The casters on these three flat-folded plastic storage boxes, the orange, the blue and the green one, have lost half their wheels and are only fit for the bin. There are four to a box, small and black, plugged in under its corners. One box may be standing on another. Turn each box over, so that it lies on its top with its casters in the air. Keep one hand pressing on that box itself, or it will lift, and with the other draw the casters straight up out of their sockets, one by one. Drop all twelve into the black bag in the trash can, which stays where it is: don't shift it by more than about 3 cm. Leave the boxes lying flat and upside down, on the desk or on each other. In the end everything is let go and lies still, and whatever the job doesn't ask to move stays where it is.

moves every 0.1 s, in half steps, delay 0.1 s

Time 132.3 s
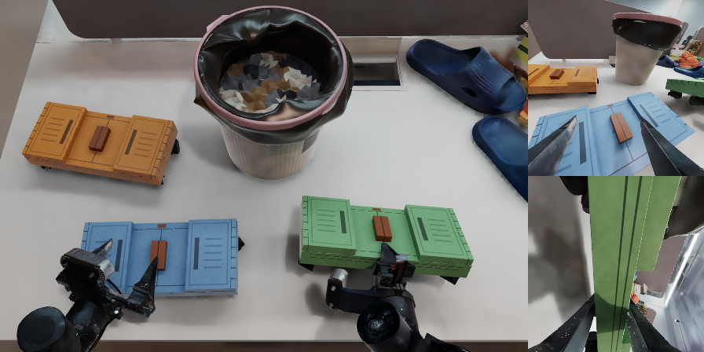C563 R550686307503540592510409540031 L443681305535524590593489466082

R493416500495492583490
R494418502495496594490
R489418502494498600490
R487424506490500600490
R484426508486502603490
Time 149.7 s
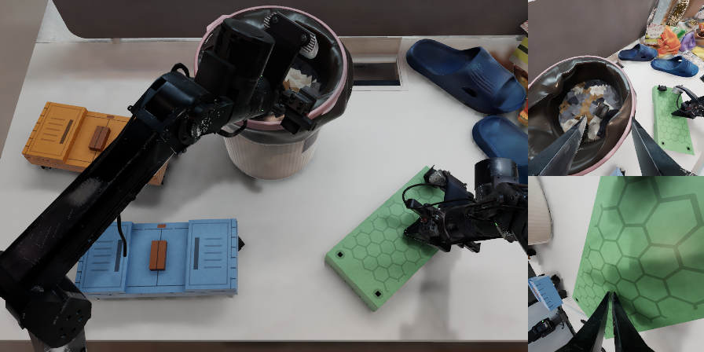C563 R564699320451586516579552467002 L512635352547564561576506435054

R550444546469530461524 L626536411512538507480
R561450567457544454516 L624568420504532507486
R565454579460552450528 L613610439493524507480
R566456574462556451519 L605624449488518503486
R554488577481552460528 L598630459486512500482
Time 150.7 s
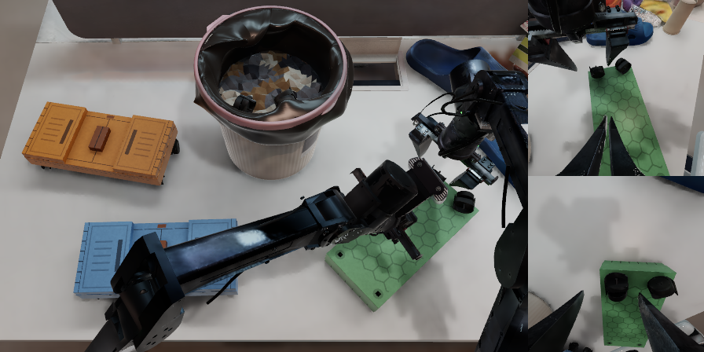C563 R579693348497600501563503422069 L561684323560571535549502413000

R508534502499502496460 L513570491
R508522502499502496460 L505542497499500498500
R507510500499502496460 L497532495496500505500
R506504501499500496464 L486538490494500509500
R506502501501500497465 L464572478487500523500
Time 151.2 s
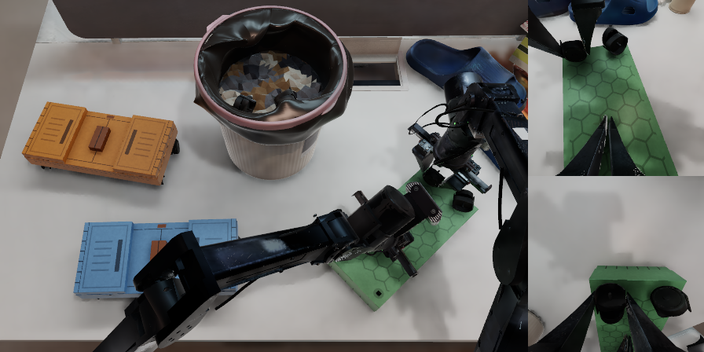C563 R579699347498600500563501422036 L563699321560573533548500412000

R506498501501500497465 L443604468481502537500
R506500501499500496465 L421638457476502547500
R504500499 L400668444471502558500
R506492498 L402662447470502556500
R506486498 L405656448472502555500
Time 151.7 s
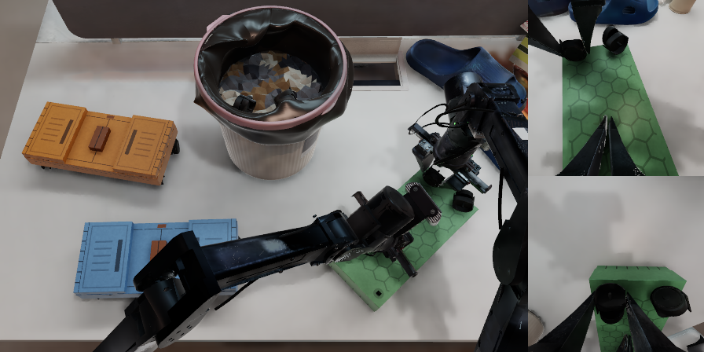C563 R579699347498600500563501422036 L563699321560573533548500412000

R506476498 L405654448472502555500
R506464498 L405654448472502555500
R505460497 L405654448472502555500
R506458498 L405654448472502555500
R507454496498500497490 L405654448472502555500
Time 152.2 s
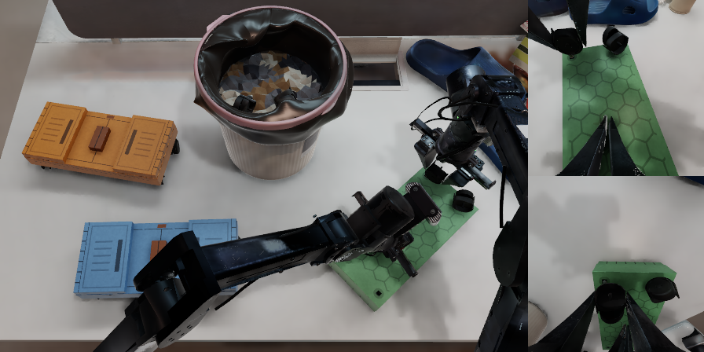C563 R579694347498600499563501422035 L563699321560573533548500412000

R507450493 L405652448472502555500
R487426516513494491490 L405654448472502555500
R466406539529486486490 L405654448472502555500
R438376558546478482490 L405654448472502555500
R426362561554474481490 L405654448472502555500
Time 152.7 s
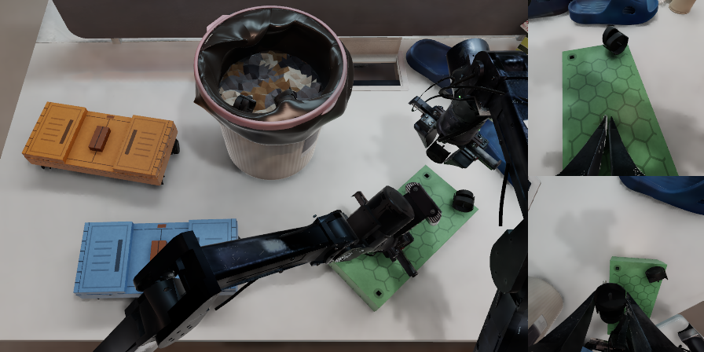C563 R574678352502599511568507427035 L563699321560573533548500412000

R423356561561472479490 L405652448472502555500
R426354561564472477490 L405654448472502555500
R428350565568472472490 L405654448472502555500
R430348568570474468490 L405652448472502555500
R413366572568470465490 L405652448472502555500
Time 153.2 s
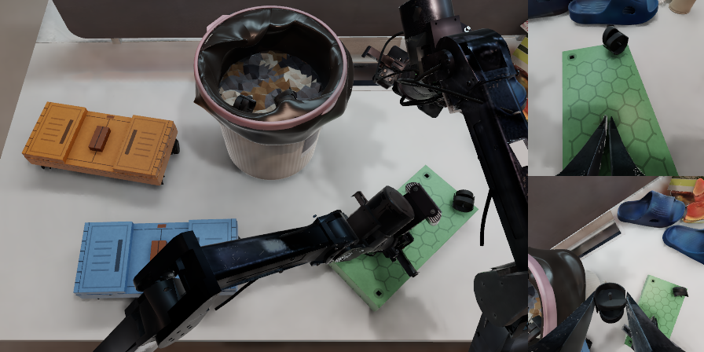C563 R553646365507583556585524454035 L563699321560573533548500412000

R397384573566468461490 L405654448472502555500
R372442571550464460490 L405654448472502555500
R358488568536464460490 L405652448472502555500
R380518551523472466490 L405654448472502555500
R409526536516480473490 L405654448472502555500
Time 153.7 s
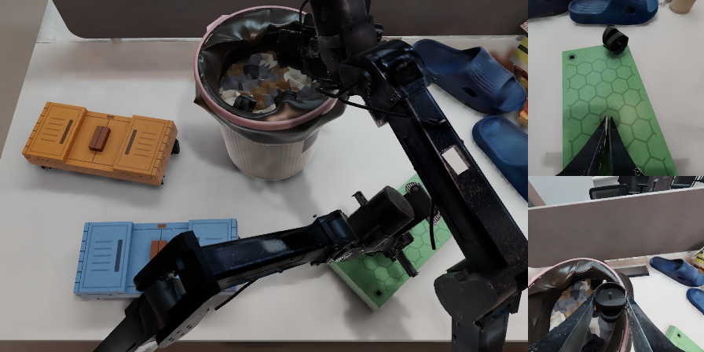C563 R523633379502556583599510492035 L563699321560573533548500412000

R459502522513492484535 L405652448472502555500
R493488514510500493535 L405654448472502555500
R508478509509504499530 L405654448472502555500
R510480508507506500510 L405654448472502555500
R507484507507506500500 L405654448472502555500
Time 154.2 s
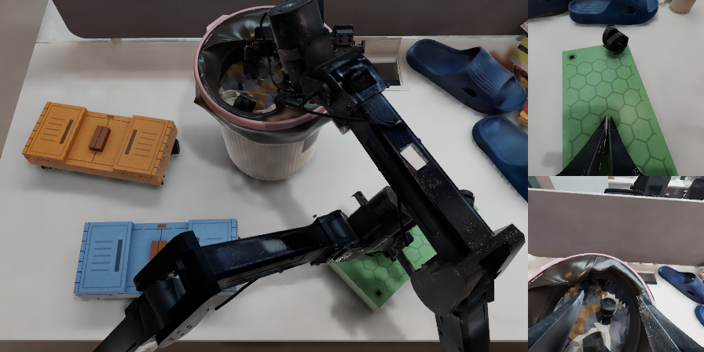C563 R513637382499553585600501501069 L563699321560573533548500412000

R509486506506506498500 L405654448472502555500
R505494504 L405654448472502555500
R502496503 L405654448472502555500
L405654448472502555500
L405654448472502555500
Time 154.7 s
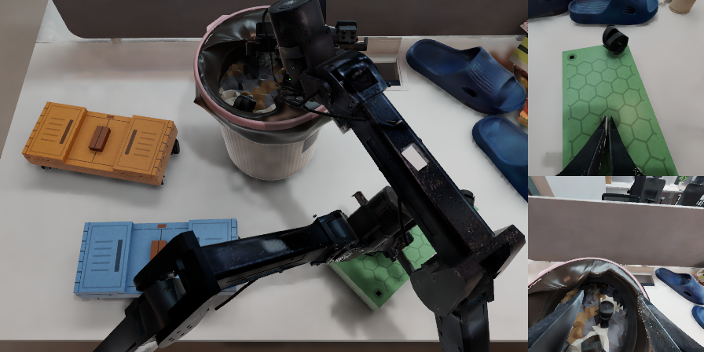C563 R514635382501550586600501499069 L563699321560573533548500412000

L405652448472502555500
L405654448472502555500
R518504483489488498500 L405654448472502555500
R534508465477476494500 L405654448472502555500
R578502441468462488500 L405654448472502555500
R606494425467456486500 L405654448472502555500
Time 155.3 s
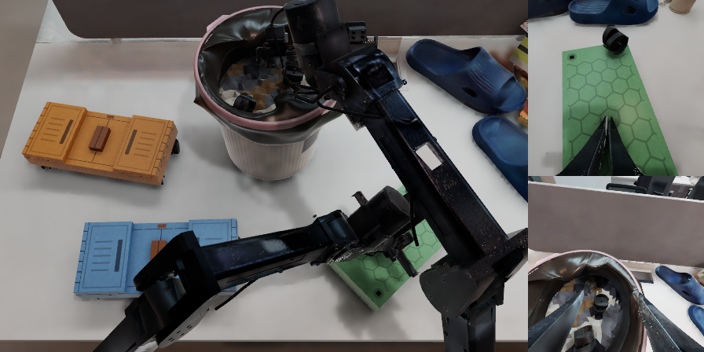C563 R519637379495558581600498507069 L563699321560573533548500412000

R619508416466450484500 L405654448472502555500
R614528412465446483500 L405652448472502555500
R603560413462442479500 L405652448472502555500
R597578414464440478500 L405654448472502555500
R592590422467442479500 L405654448472502555500
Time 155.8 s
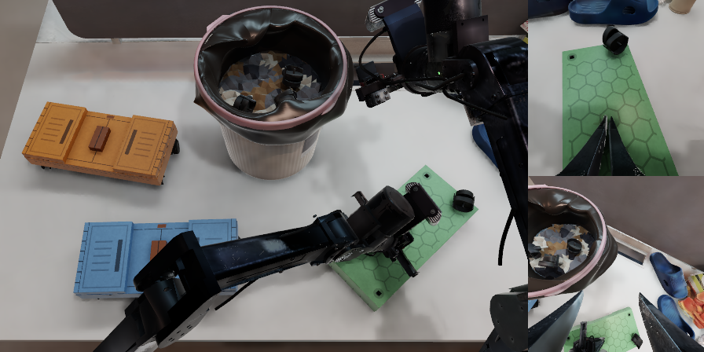C563 R549641362479578559590492543069 L563699321560573533548500412000

R591592428471444481500 L405654448472502555500
R593596431473448482500 L405654448472502555500
R594596433476450482500 L405654448472502555500
R592594432477450484500 L405654448472502555500
R591594430478450486500 L405654448472502555500
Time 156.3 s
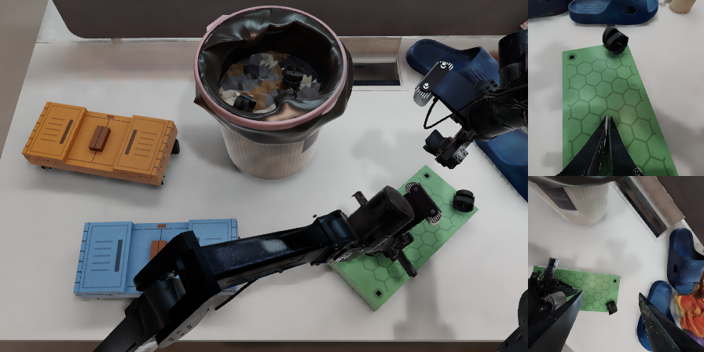C563 R575663348477592531567492574069 L563699321560573533548500412000

R581602434481454489500 L405654448472502555500
R574608439484456491500 L405652448472502555500
R541602461491470497500 L405654448472502555500
R512596478494484502500 L405654448472502555500
R492578491498492504500 L405654448472502555500
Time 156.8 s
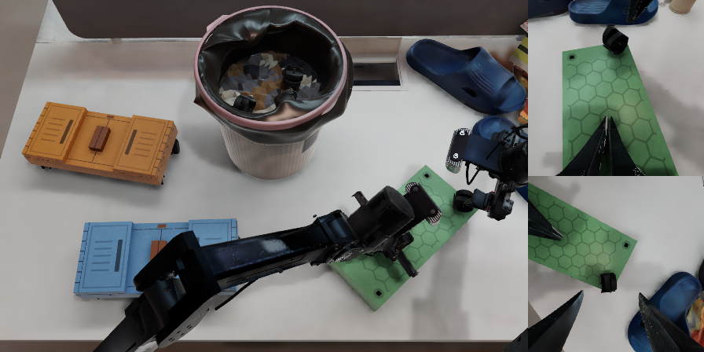C563 R593687335480597513543497590069 L563699321560573533548500412000

R491564494498496504500 L405654448472502555500
R490546492496498505500 L405654448472502555500
R489538488494500506500 L405654448472502555500
R489524488494500506460 L405654448472502555500
R489514488496500505460 L405654448472502555500
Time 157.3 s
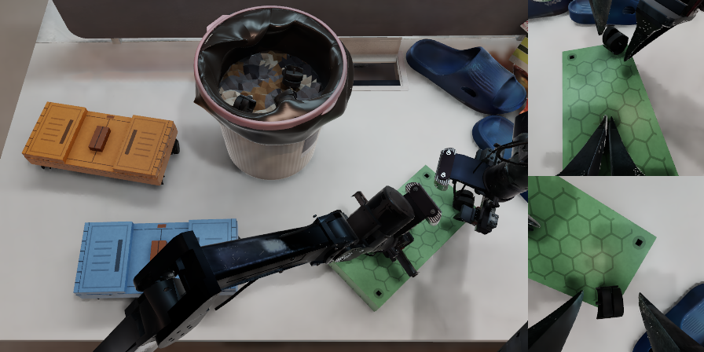C563 R592699335479597512541497591063 L563699321560573533548500412000

R489506491496500505460 L405652448472502555500
R491504489496500505463 L405654448472502555500
R493502493498500504472 L405654448472502555500
R494500494498500504472 L405654448472502555500
R494500494498500504472 L405654448472502555500
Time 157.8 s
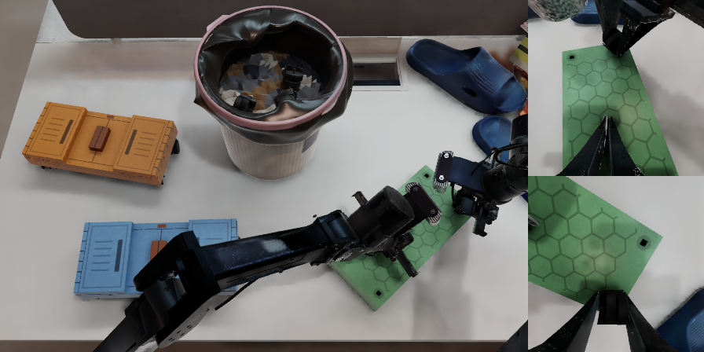C563 R592700334478597511540498591028 L563699321560573533548500412000

R493500493 L405654448472502555500
R494500494 L405652448472502555500
R494500494 L405654448472502555500
R494500494 L405654448472502555500
R495500496 L405654448472502555500
R495500496 L405654448472502555500
R495500496 L405654448472502555500
R495500496 L405654448472502555500
R495500496 L405654448472502555500
R495500496 L405654448472502555500
R497500495 L405654448472502555500
R498500497 L405652448472502555500
R498500497 L405654448472502555500
R498500497 L405654448472502555500
R496500498 L405654448472502555500
R498500497 L405654448472502555500
R498500497 L405654448472502555500
R498500497 L405654448472502555500
R498500497 L405654448472502555500
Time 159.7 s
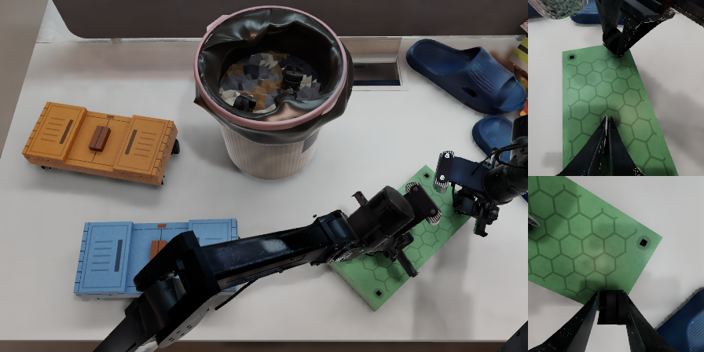C563 R592700334478597511540498592028 L563699321560573533548500412000

R498500497 L405654448472502555500
R497492495 L405654448472502555500
R497482495497502502490 L405654448472502555500
R497472495 L405652448472502555500
R497468495 L405654448472502555500
R497466495 L405654448472502555500
R497468495 L405654448472502555500
R502468499 L405652448472502555500
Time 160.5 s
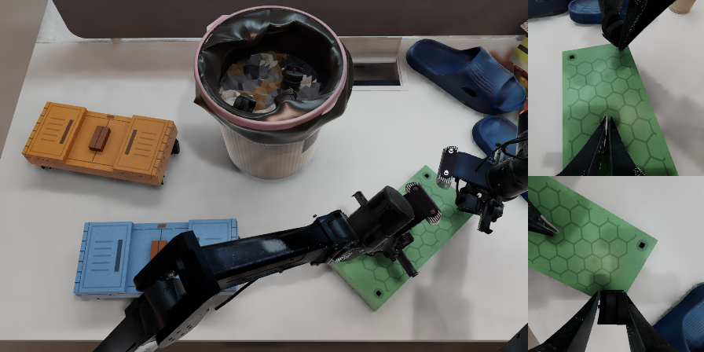C563 R590695332474596507540504591028 L563699321560573533548500412000

R517466518508500490490 L405654448472502555500
R514448532515502490490 L405654448472502555500
R507432539518506491490 L405654448472502555500
R480410561526512495490 L405654448472502555500
R457396576532518498490 L405654448472502555500
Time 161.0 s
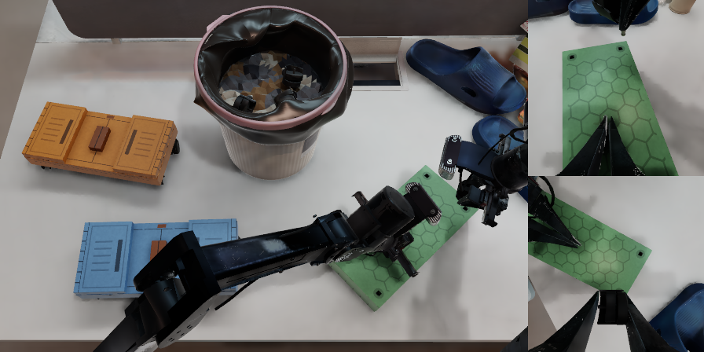C563 R586684333472596509542504591028 L563699321560573533548500412000

R439386581535522503490 L405654448472502555500
R433382580538526506490 L405654448472502555500
R431380577539528508490 L405654448472502555500
R429378578540530510490 L405654448472502555500
R428374584544532509490 L405654448472502555500
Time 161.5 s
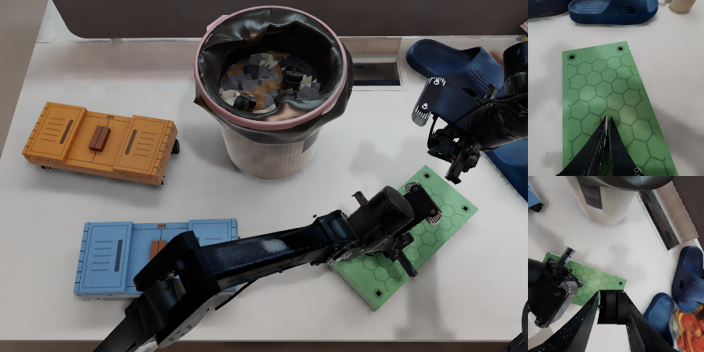C563 R567659345467589531554491584028 L563699321560573533548500412000

R426372588545534511490 L405652448472502555500
R423376594548538514490 L405654448472502555500
R420382601550540517490 L405654448472502555500
R407408605542538523490 L405654448472502555500
R395420606538536528490 L405652448472502555500
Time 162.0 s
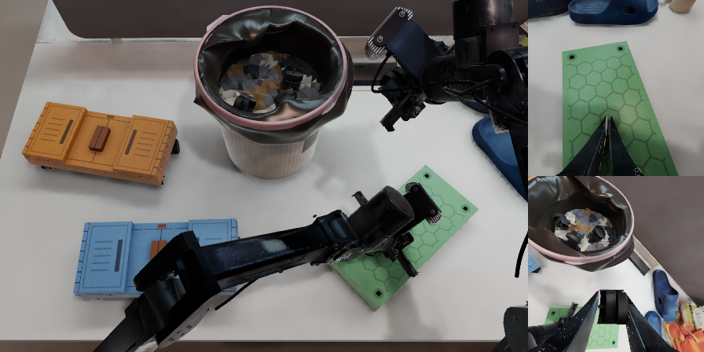C563 R544636359465574557571481568028 L563699321560573533548500412000

R384450601531530532490 L405654448472502555500
R381470596525528534490 L405654448472502555500
R381486591522524533490 L405654448472502555500
R382492586522522533490 L405654448472502555500
R406486572522520529490 L405652448472502555500
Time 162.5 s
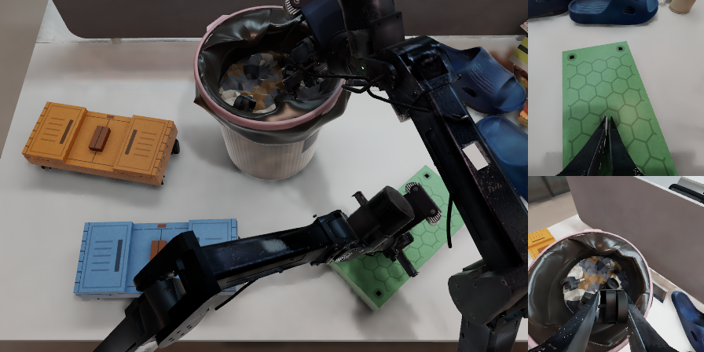C563 R512637374458562566582494557028 L563699321560573533548500412000

R430478561521520524490 L405654448472502555500
R471462546520518516540 L405654448472502555500
R501452538521516510540 L405654448472502555500
R514450532522514507536 L405652448472502555500
R515454531521512506516 L405654448472502555500
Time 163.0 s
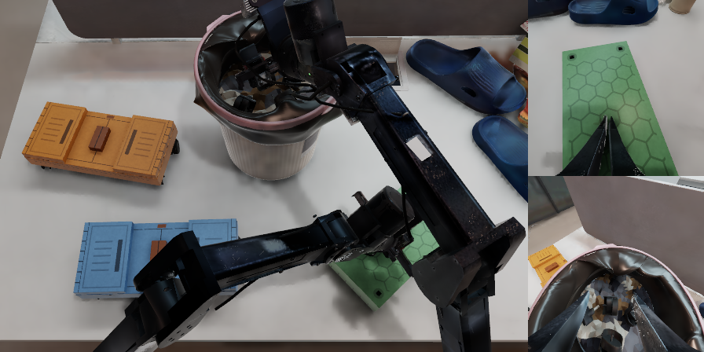C563 R498641378455558568584502553060 L563699321560573533548500412000

R514454529521512506500 L405654448472502555500
R514452529521512506500 L405654448472502555500
R513450527521512506500 L405654448472502555500
R513450527521512506500 L405652448472502555500
R510456522518508505500 L405654448472502555500
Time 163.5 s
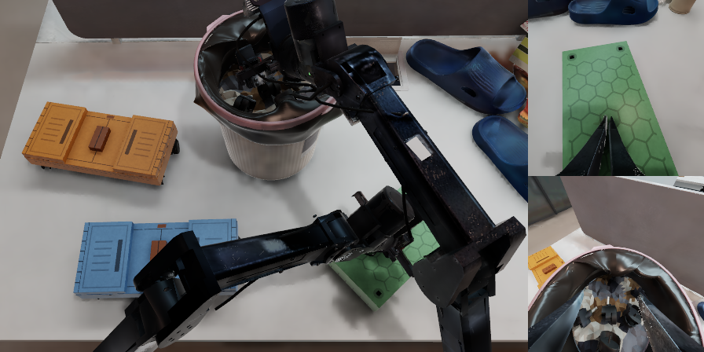C563 R499640380457556570586501552069 L563699321560573533548500412000

R506470516512504504500 L405654448472502555500
R501484509507502503500 L405654448472502555500
R499494503 L405654448472502555500
L405654448472502555500
L405654448472502555500
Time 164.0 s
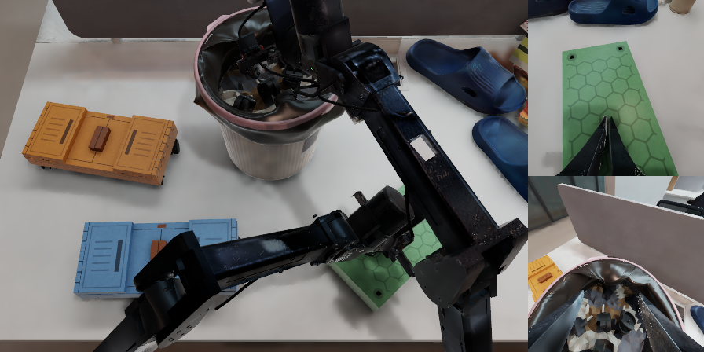C563 R500636382458551575587500549069 L563699321560573533548500412000

L405652448472502555500
L405654448472502555500
L405654448472502555500
L436608465479502538500
L468564481490502521500
L486528490494500509500
L503490501499500498500
L488480496502500506514
L471468493502498513507
L427460477507496524517
L394450463514496529512
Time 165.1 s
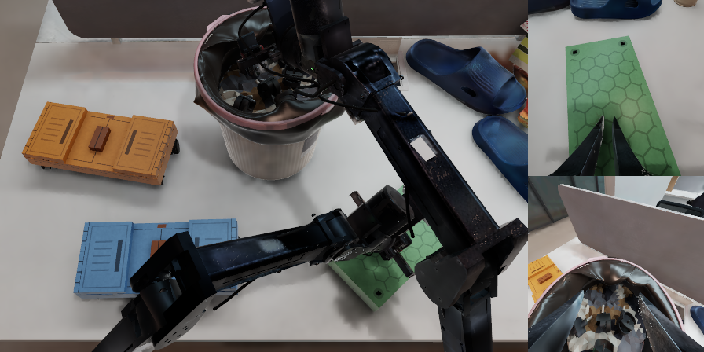C563 R500636382458550575587500549069 L558697320555576534549503413010

L371464454518496534526
L363482452517498537518
L357494451517500537527
L357492451519502536519
L358492453522506536527
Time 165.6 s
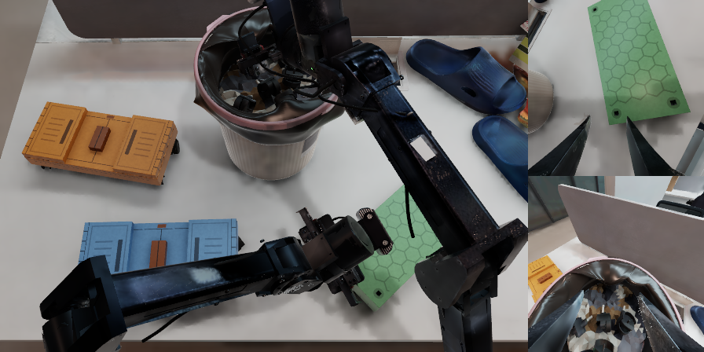C563 R500636382458550575587500549069 L528691309534582545547526416049

L358494453523508535518
L356502454524508537520
L355506455524508537512
L356510461524508537506
L358510467526508536500
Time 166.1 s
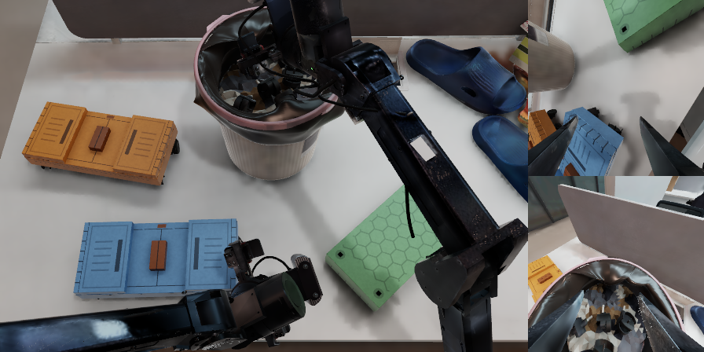C563 R500636382458550575587500549069 L495691297517580558532551420081

L389508478522508529500
L419506487514506522500
L458502494508504512500
L480500499504502507500
L493500500
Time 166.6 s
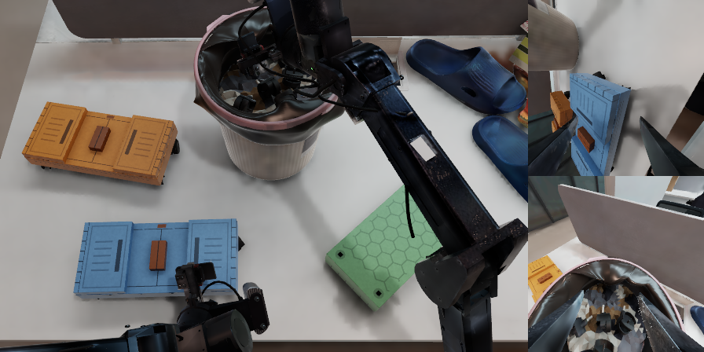C563 R500636382458550575587500549069 L477692292509574566519564426081

L494500502
L494500502
L494500502
L496500501
hold
hold
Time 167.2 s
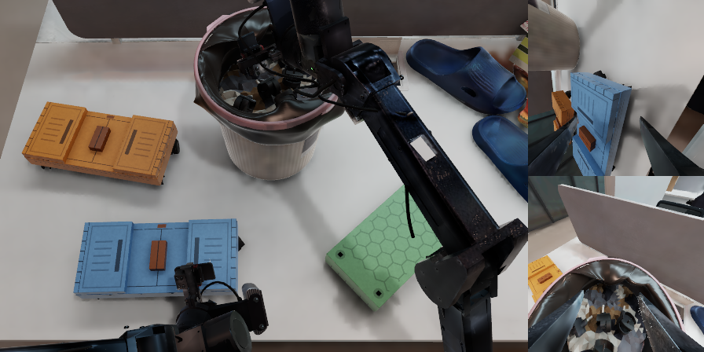C563 R500636382458550575587500549069 L476692292508574567519565426081

hold
hold
hold
L487488502507500503500
L473474503512502504500
L455454497513508508500
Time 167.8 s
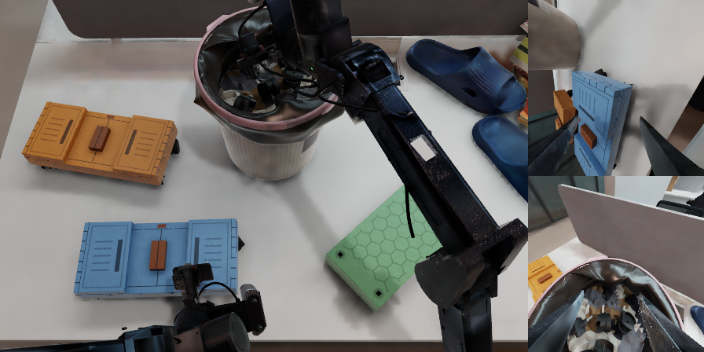C563 R500636382458550575587500549069 L474691292507572569518567428081

L442442488512514511500
L448436487514512507500
L457438490518510502500
L464496500519502507500
L466552510519494511500
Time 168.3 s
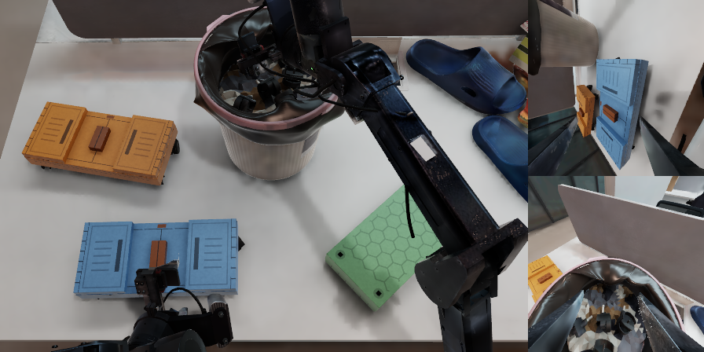C563 R500636382458550575587500549069 L464678290511563577510576436081

L464586514516490513500
L470580520518490505500
L472564533514492503500
L474554544509494503500
L488526547506498501500
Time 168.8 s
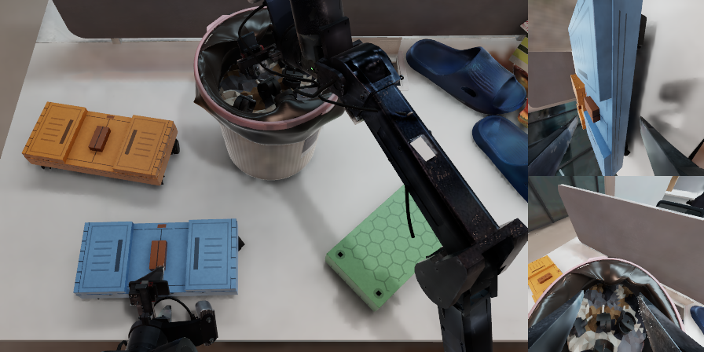C563 R500636382458550575587500549069 L454697294499555584505584445081

L498510544503504501500
L500500533502504503500
L497500524500504507500
L502478521507504503500
L506456520512504497500
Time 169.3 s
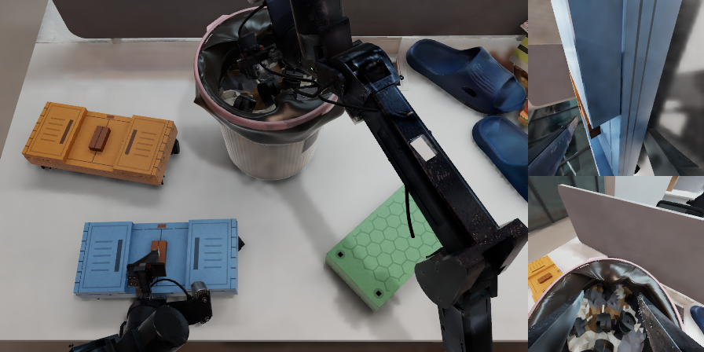C563 R500636382458550575587500549069 L450699302495552585502585448081

L508450519517502496489
L508452519517500496489
L505460518518498498477
L505466518518498495482
L504484509512498497473
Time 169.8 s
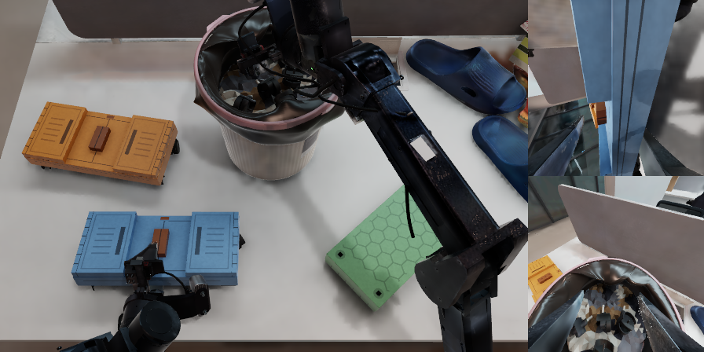C563 R500636382458550575587500549069 L451692305497544590500590456060

L503502501507500496481
L502504499504500495468
L503502501504498495477
L505492504504498495469
L505488504504498495469
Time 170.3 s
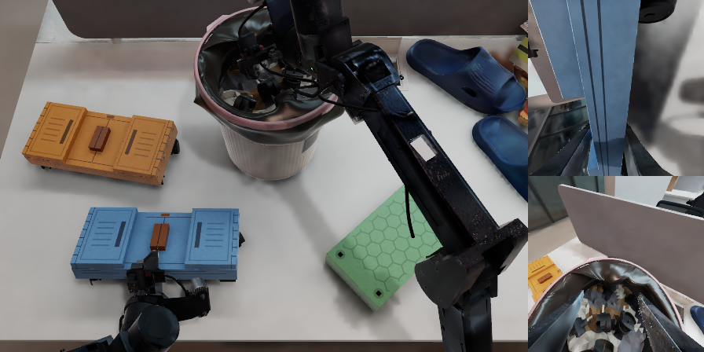C563 R500636382458550575587500549069 L450693305497542591499591458032

L505490504503498493469
L505490504504498495490
L505490504503498493490
L505490504503498493490
L505490504503498493490
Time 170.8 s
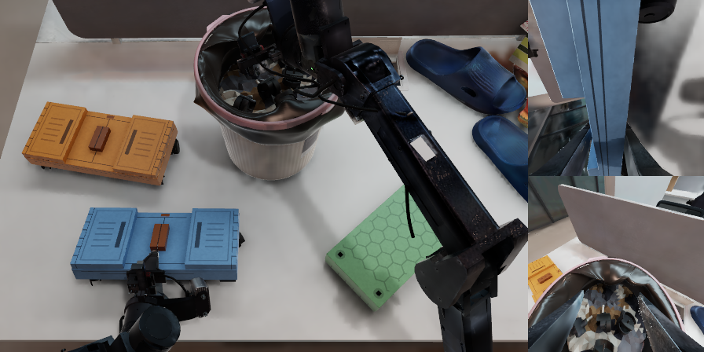C563 R500636382458550575587500549069 L450693305496542591499591458032

L505490504504500495490
L505490504504500495490
L505490504
L502492503
L501494502
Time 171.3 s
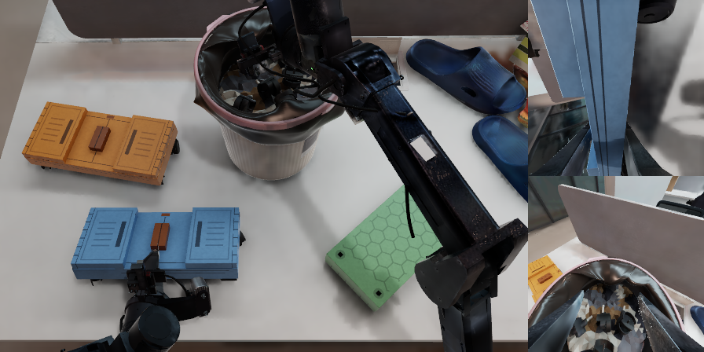C563 R500636382458550575587500549069 L451692305497541591500591459031

L501496502
hold
hold
hold
hold
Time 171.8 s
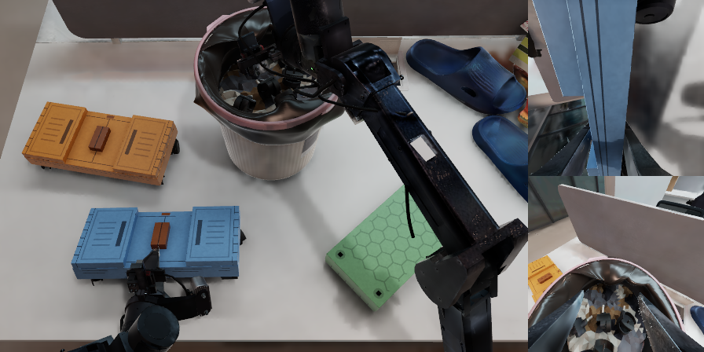C563 R500636382458550575587500549069 L451692305498541591501591459031

L498486501502498499490
L498472504503496498490
L503448501505494482490
L508432497503492469490
L517420493503486440490
L524418489502484420490
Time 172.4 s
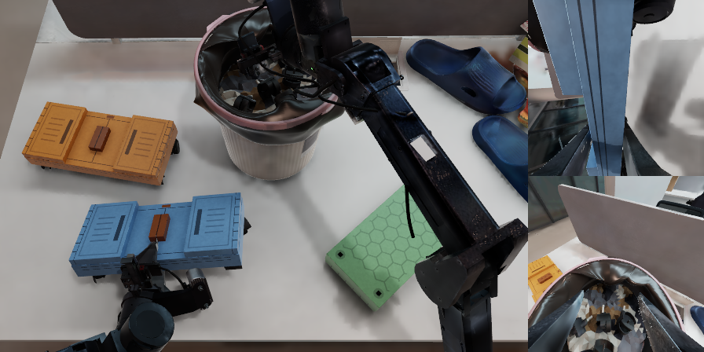C563 R500636382458550575587500549069 L454681305502538592517591462030

L527422487499484407490
L530424487494484403490
L534434490489484404490
L537442490485484402490
L534460494482482404490
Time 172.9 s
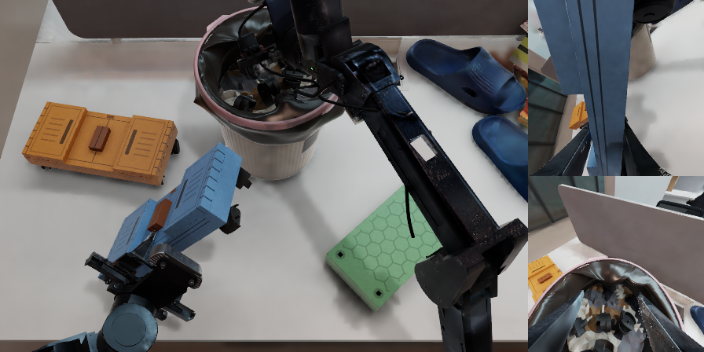C563 R500636382458550575587500549069 L460662303515533593577555468030

L534472497479482403490
L534486501477480405490
L535492503476478403490
L539500505478476402490
L540506507478474402490
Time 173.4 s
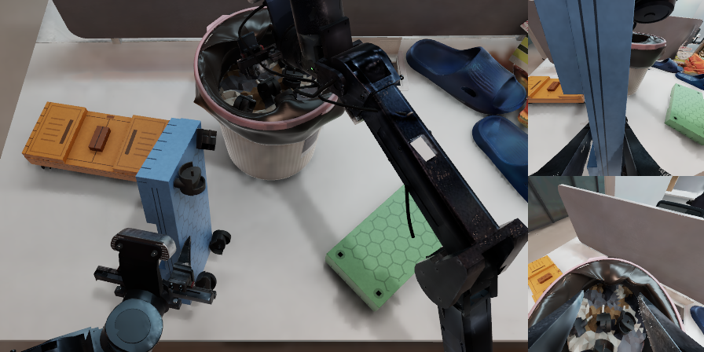C563 R500636382458550575587500549069 L466658304522534591597486481030

L545520511478472402490
L546536515477470405490
L548550514477470407490
L548554514476468410490
L547556512474468410490
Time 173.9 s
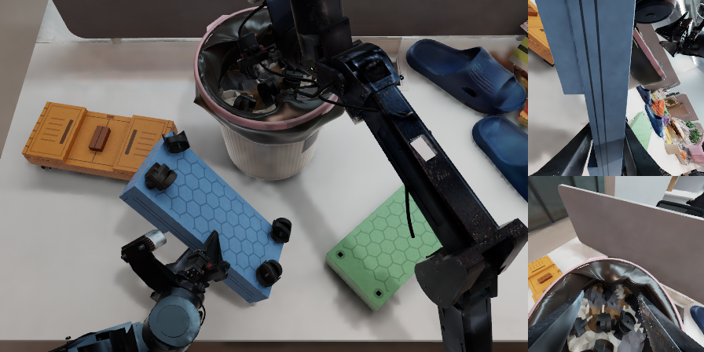C563 R500636382458550575587500549069 L477668306524534591566425510030

L544556512475468408490
L537568509477472419490
L530580506480476430490
L516576502487486458490
L503566498491494482490
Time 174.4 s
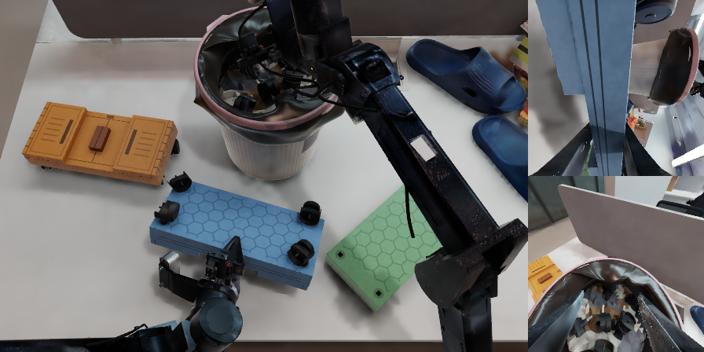C563 R500636382458550575587500549069 L486686308524537590511407535030

L497546495495500496490
L494538494497502502490
L495520496
L499508498
hold
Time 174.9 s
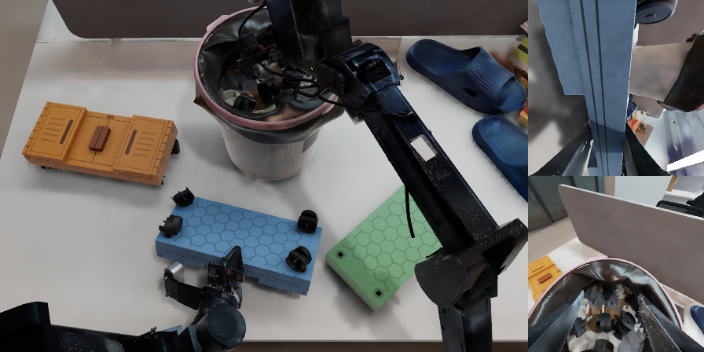C563 R500636382458550575587500549069 L485695308524539589508408538030

hold
L497504499
L497504499
L499504498
hold
hold
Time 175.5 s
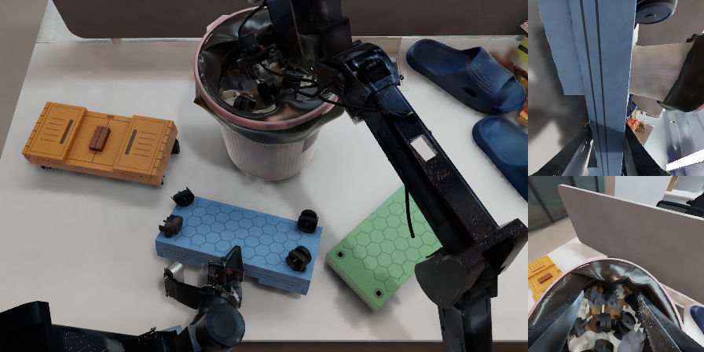C563 R500636382458550575587500549069 L485695308524539589508408538030

L497510495497500502520
R502500499 L497516492493502504520
L497522492490502507535
L497526492487502509520
L494532494481502511524
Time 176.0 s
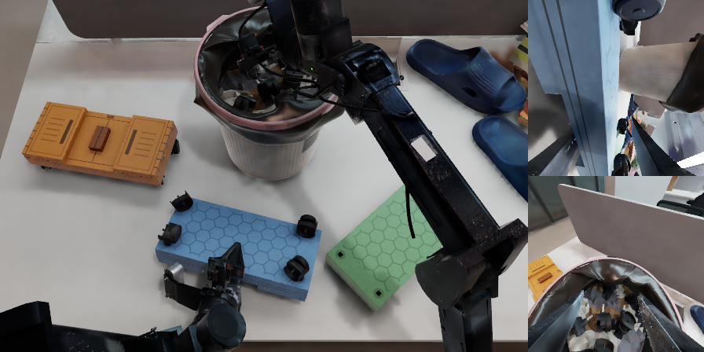C563 R500636382458551575587500549069 L485696307523541588509409540062

L491536494477502515515
L486538478469504518508
L480538463463504520500
L481524457461502514500
L486510457461500509500
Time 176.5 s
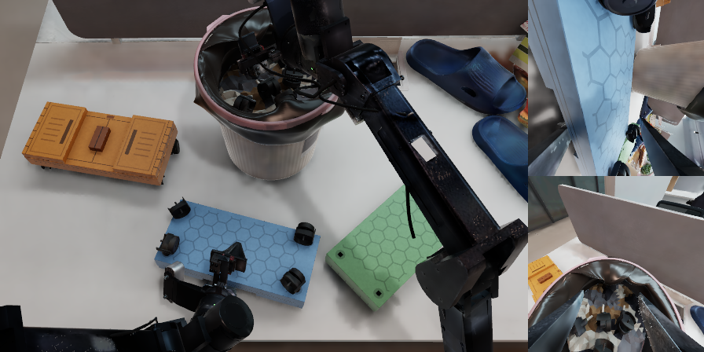C563 R500636382458550575587500549069 L484700305521557579515418555081

L482498462467500512500
L477494465473500518500
R498498501 L475462466473504518500
L477434465469508515500
R493502476498498501500 L448454484452512522495
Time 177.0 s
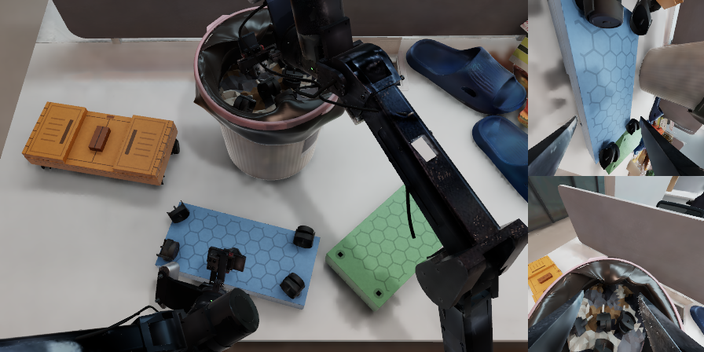C563 R500635382457550575587500549069 L483691299519571568518430569082

R487514451493498500500 L418494499436516533495
R472506403495490496483 L396518499426520540493
R460494371500484493483 L396516492422526538495
R454490351508474487475 L399514493425528531495
R455490350515470483484 L400508494427530524500
